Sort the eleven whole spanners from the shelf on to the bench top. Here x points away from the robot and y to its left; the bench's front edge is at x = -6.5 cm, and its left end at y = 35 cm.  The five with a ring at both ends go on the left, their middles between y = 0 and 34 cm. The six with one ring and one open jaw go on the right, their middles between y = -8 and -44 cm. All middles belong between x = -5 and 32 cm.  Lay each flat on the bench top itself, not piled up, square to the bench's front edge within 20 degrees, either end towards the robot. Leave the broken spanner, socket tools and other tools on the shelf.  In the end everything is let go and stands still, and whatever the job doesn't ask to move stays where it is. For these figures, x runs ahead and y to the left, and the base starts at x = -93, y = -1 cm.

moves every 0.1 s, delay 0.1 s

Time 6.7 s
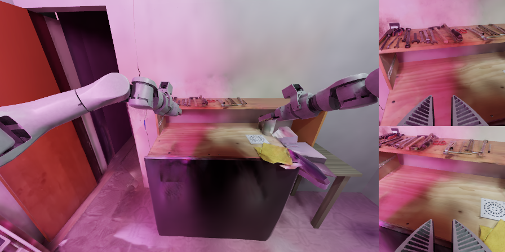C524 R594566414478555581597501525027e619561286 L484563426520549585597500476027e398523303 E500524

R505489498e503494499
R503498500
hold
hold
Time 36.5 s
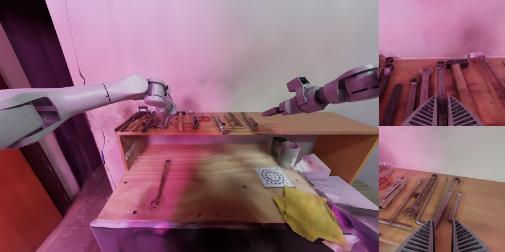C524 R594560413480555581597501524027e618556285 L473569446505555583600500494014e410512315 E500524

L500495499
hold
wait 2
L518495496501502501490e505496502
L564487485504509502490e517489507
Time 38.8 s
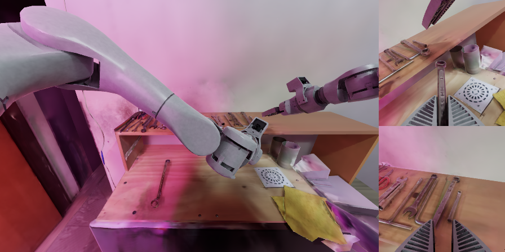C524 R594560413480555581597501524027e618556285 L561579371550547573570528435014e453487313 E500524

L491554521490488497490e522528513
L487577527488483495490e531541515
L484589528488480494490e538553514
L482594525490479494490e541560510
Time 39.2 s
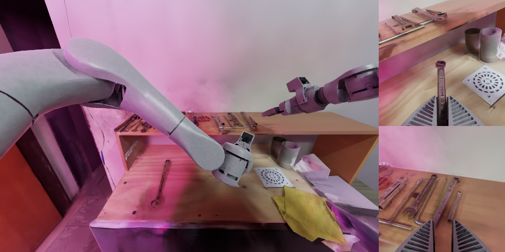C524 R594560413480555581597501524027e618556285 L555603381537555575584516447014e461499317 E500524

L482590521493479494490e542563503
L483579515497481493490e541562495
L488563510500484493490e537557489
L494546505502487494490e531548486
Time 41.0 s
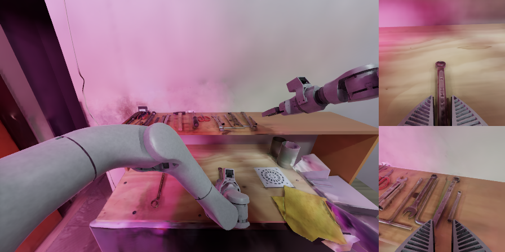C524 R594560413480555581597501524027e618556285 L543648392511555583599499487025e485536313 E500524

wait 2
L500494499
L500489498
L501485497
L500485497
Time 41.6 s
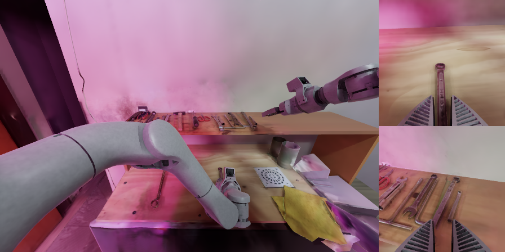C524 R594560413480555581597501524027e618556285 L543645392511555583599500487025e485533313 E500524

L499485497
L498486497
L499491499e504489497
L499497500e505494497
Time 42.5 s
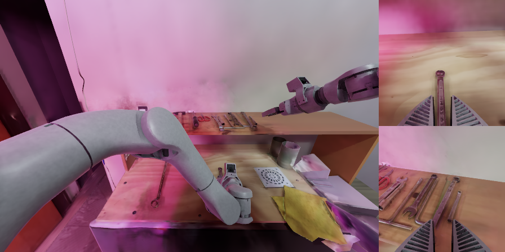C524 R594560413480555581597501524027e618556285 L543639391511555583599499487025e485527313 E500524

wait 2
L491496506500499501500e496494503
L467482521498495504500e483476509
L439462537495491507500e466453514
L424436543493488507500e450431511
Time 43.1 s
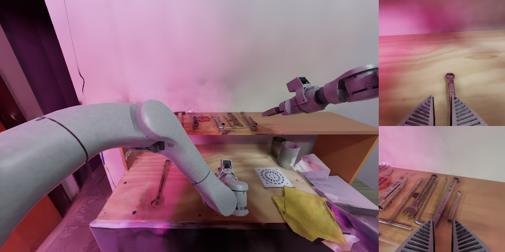C524 R594560413480555581597501524027e618556285 L535636395505558581600503491025e480520314 E500524

L422414536492488504500e439418500
L433398520492491500500e432413485
L450392503493495497500e431419471
L467398490495498496500e437433462
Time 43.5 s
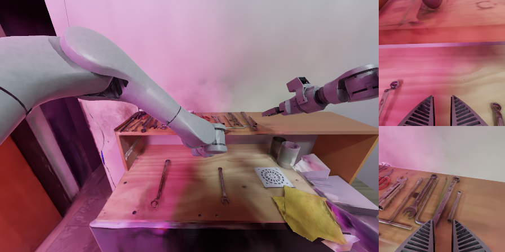C524 R594560413480555581597501524027e618556285 L510609405492567573600508503025e461493315 E500524

L480417484497500496500e450451463
L490446488499502497500e468471473
L496476496e486488488
L500493499
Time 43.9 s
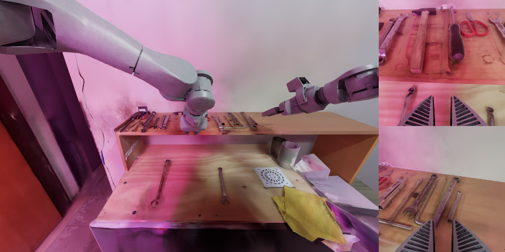C524 R594560413480555581597501524027e618556285 L501576400495572569600503503025e440473303 E500524

L501499499
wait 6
L498496513502500498500e497503502
L487488546506500496500e489509508
L463481582511499495500e480518514
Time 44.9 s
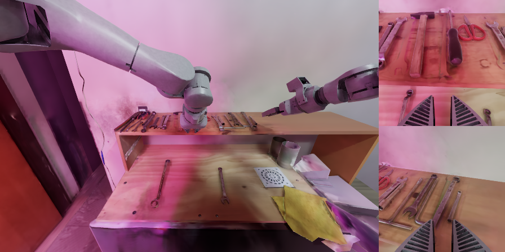C524 R594560413480555581597501524027e618556285 L501574404498570571600501502025e438473303 E500524

L435482598513498496500e474525516
L415489591511497500500e472527515
L412498570508497503500e476525512
L434505541504497503500e484517508
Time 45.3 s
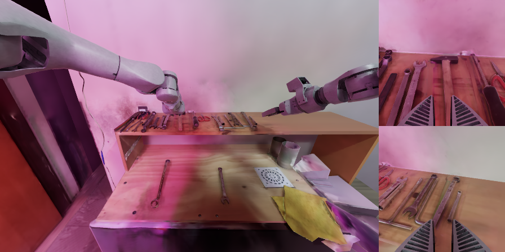C524 R594560413480555581597501524027e618556285 L476566440500557582600498502025e430481308 E500524

L469504516e493508504
L491502504
L497502502
L497501502
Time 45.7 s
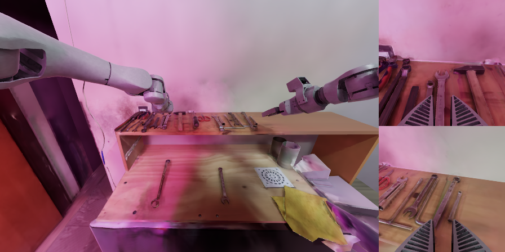C524 R594560413480555581597501524027e618556285 L465567447497555583600499504025e426485309 E500524

L497501502
L498501501
L498501501
hold
L498511503e500507505
L498532507e501519512
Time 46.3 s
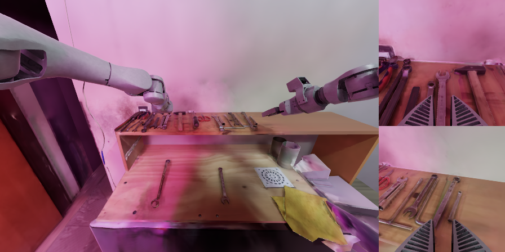C524 R594560413480555581597501524027e618556285 L464568448497555583600500504025e426486310 E500524

L498538507e501522514
L500522503e500513508
L501506501
hold
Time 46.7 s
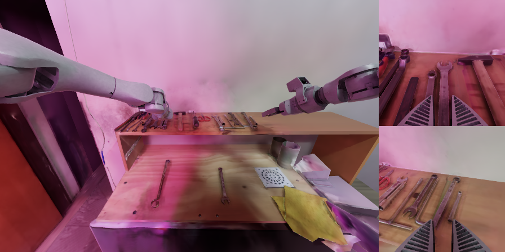C524 R594560413480555581597501524027e618556285 L463578450497555583600500504025e426491314 E500524

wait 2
L501501499500500500495
L502501500500500500495
L502500500500500500477
L501499500500500500480
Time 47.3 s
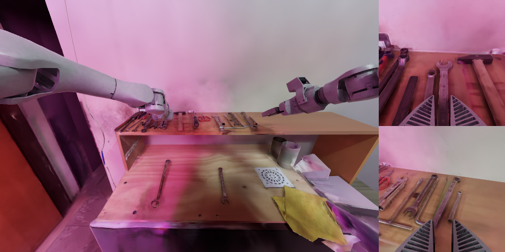C524 R594560413480555581597501524027e618556285 L464578450497555583600500504018e426492314 E500524

L501498500500500500486
L501498500500500500486
L501498500500500500486
L501493499
L501487498
L501483498
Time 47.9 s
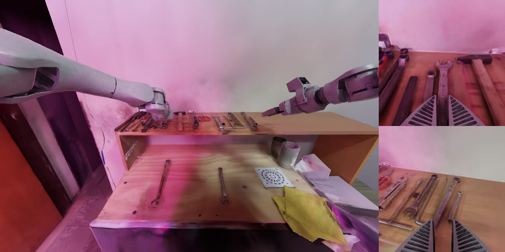C524 R594560413480555581597501524027e618556285 L464577450496555583600500504015e426491313 E500524

L500483498
L500484498
L500484498
L500484497
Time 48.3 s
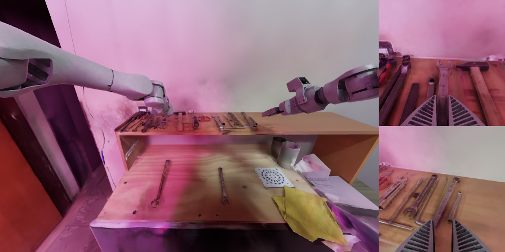C524 R594560413480555581597501524027e618556285 L464571449496555583600500504015e426488311 E500524

L500484497
L501489498
L501495499
hold
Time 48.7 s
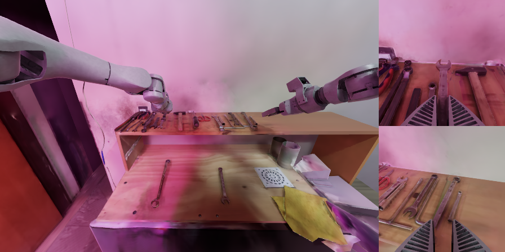C524 R594560413480555581597501524027e618556285 L464566448496555583600500504015e425485310 E500524

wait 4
L511499497501501500490e501499500
L539496487501505499490e506496499
L576494471501509498490e514491498
L605494452500513498490e521488498
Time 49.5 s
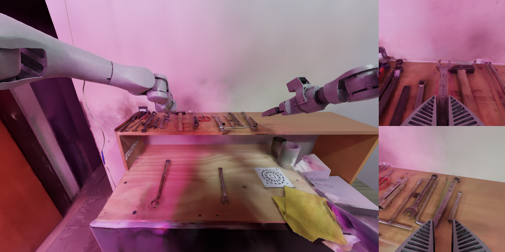C524 R594560413480555581597501524027e618556285 L475565444501555584600499500015e427484309 E500524

L620497432500517499490e526486496
L619503414499518500490e528485495
L610508398498518501490e530485493
L592514391498517503490e530486492
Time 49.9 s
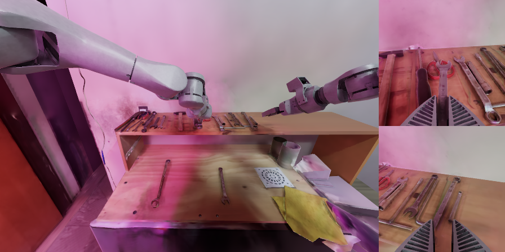C524 R594560413480555581597501524027e618556285 L521564412521556581597497477015e436478307 E500524

L570518394498516504490e528488492
L548520406497514504490e523490492
L529517427498510504490e518493493
L514510456499506503490e512496496
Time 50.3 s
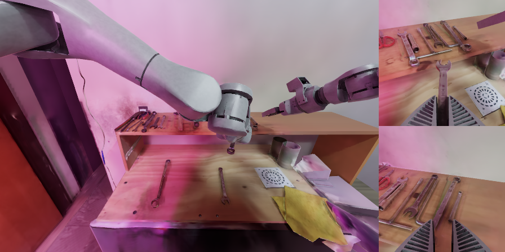C524 R594560413480555581597501524027e618556285 L546570371534560573591500458015e446474304 E500524

L505505482e505499499
L501501497
hold
hold
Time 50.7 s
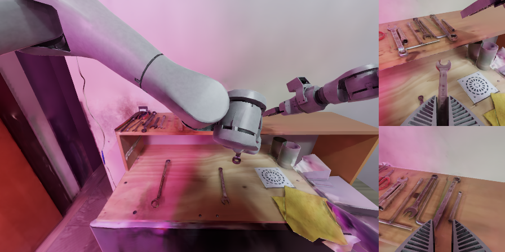C524 R594560413480555581597501524027e618556285 L548572364535561571589501455015e449474303 E500524

hold
L499511506499498499490e506506505
L494541520496492499490e519521517
L486578537493486499490e535542530
L477607544493482499490e546562534
L471621541497482500490e553578530
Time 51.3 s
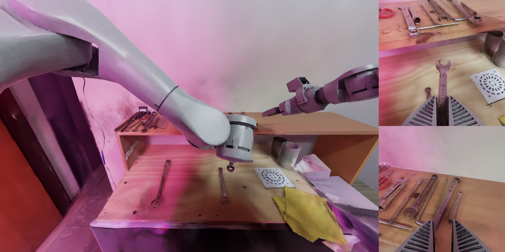C524 R594560413480555581597501524027e618556285 L543594375525565572595498469015e458485310 E500524

L471619533502485501490e555587520
L480602522506491501490e551587507
L493576512509496500490e543578495
L505550504509500498490e533561489
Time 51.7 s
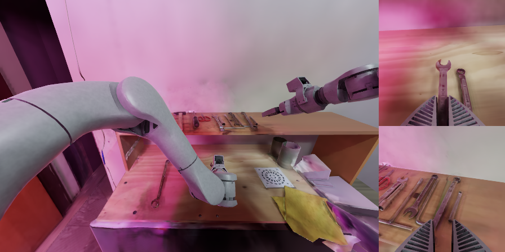C524 R594560413480555581597501524027e618556285 L529637390508561579599501489015e477515316 E500524

L511527498506501498490e521538490
L508511497e509516495
L503503500
L500500502
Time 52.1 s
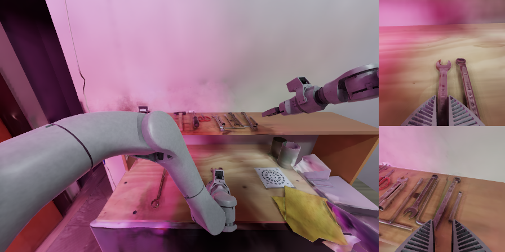C524 R594560413480555581597501524027e618556285 L532647390509556583599500489015e485530313 E500524

L500499502
L500499502
L500499502
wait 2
L500501501
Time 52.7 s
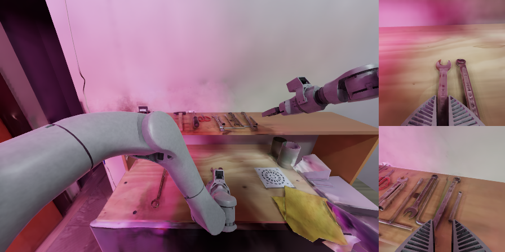C524 R594560413480555581597501524027e618556285 L532647390509555583599500489015e485530313 E500524

L500502500
L500502500500501500514
L500501500500501500512
L500500500500500500510
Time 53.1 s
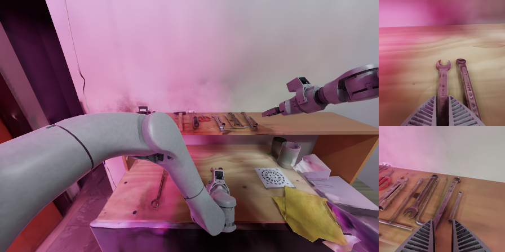C524 R594560413480555581597501524027e618556285 L531648391510555583599500488015e485530313 E500524

hold
hold
hold
L500495498
L500489497
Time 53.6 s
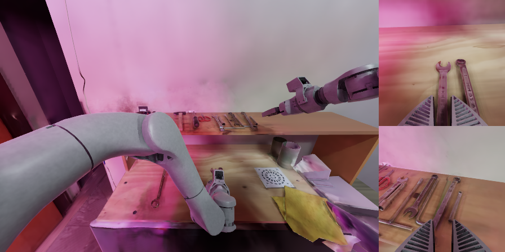C524 R594560413480555581597501524027e618556285 L531647391510555583599500488024e485530313 E500524

L500485497
L498484498
L498484498
L498486498
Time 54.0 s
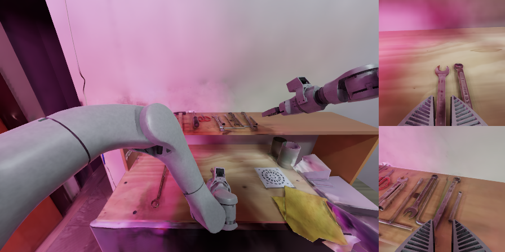C524 R594560413480555581597501524027e618556285 L532642389510555583599500488024e485525313 E500524

L498492499
L498497500
hold
hold
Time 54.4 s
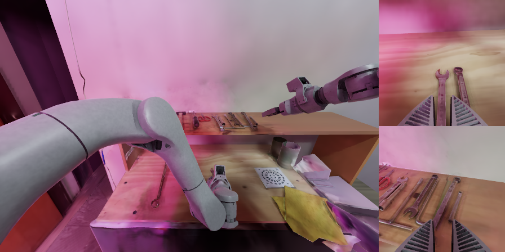C524 R594560413480555581597501524027e618556285 L532639389510555583599500488024e484523313 E500524

hold
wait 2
L493495505499498500500e495494502
L475481518498494502500e485478506
L455459532497490504500e471458508
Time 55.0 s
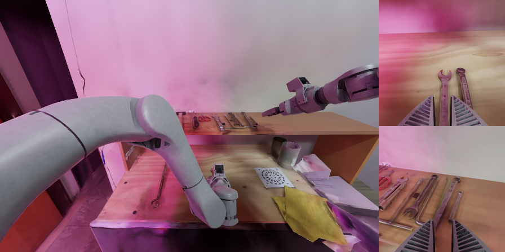C524 R594560413480555581597501524027e618556285 L530638389509555583599500489024e484522314 E500524

L442436539496487504500e458439505
L441417535495487501500e448426496
L450403524495489498500e442422484
L464398511496492496500e441427473
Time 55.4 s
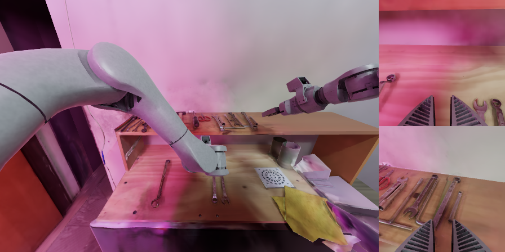C524 R594560413480555581597501524027e618556285 L509612402492563577600503507024e466496314 E500524

L476404500497496495500e446439467
L485421494499499496500e456455467
L492449495500500497500e473473477
L496479498e488489490
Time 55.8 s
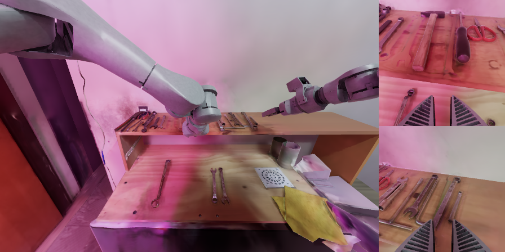C524 R594560413480555581597501524027e618556285 L501579401492567574599498512024e447474304 E500524

L499495500
hold
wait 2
L498495514502502499500e495502502
L489483548506504497500e483507506
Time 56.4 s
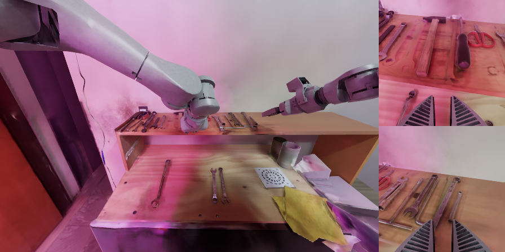C524 R594560413480555581597501524027e618556285 L500575401493567574599497512024e443473302 E500524

L464472585510505497500e469515511
L430475599510505499500e459522512
L400490589507503503500e457524510
L393504564503500506500e463523507
